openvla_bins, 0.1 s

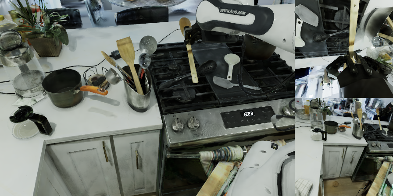R 181 -244 960, -33 32 89, -93 8 -37, 24. Camera 768, -1 -70 -71

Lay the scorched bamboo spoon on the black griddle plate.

137 128 135 120 132 127 0
